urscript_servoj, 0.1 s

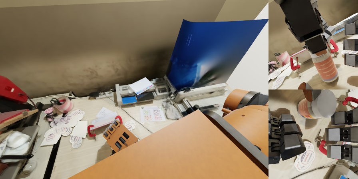R joints 62 -101 -120 -85 -7 -29 -26, 251 34 111, 0 1 -100, -90 44 0, 43, tips -133 -51 133, -152 -110 130, -118 -129 129, -95 -154 115. L joints -94 -80 21 97 -127 52 26, 181 62 86, 84 55 -1, 53 -80 28, 93, tips -132 47 138, -185 153 123, -160 182 122, -132 205 111. Torso joints 599. Base. Head -25 48. Camera 83 -25 783, 60 -27 -76, -42 -91 0
servoj([1.0825, -1.7566, -2.0953, -1.4888, -0.1274, -0.5089, -0.4466]) # right
rq_move(158) # right
set_thumb([-0.133, -0.051, 0.133]) # right
set_index([-0.152, -0.110, 0.130]) # right
set_middle([-0.118, -0.129, 0.129]) # right
set_ring([-0.095, -0.154, 0.115]) # right
servoj([-1.6392, -1.3969, 0.3614, 1.6953, -2.2082, 0.9005, 0.4563]) # left
rq_move(60) # left
set_thumb([-0.132, 0.047, 0.138]) # left
set_index([-0.185, 0.153, 0.123]) # left
set_middle([-0.160, 0.182, 0.122]) # left
set_ring([-0.132, 0.205, 0.111]) # left
set_torso([0.599])
set_base([0.000, 0.000, 0.0000])
set_head([-0.4371, 0.8387])

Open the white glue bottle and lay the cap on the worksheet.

servoj([1.0876, -1.7472, -2.0954, -1.4871, -0.1251, -0.5062, -0.4423]) # right
rq_move(160) # right
set_thumb([-0.134, -0.051, 0.133]) # right
set_index([-0.153, -0.110, 0.130]) # right
set_middle([-0.119, -0.129, 0.129]) # right
set_ring([-0.096, -0.154, 0.115]) # right
rq_move(61) # left
set_thumb([-0.131, 0.047, 0.138]) # left
set_index([-0.186, 0.153, 0.123]) # left
set_base([0.000, 0.000, -0.0001])
set_head([-0.4398, 0.8392])
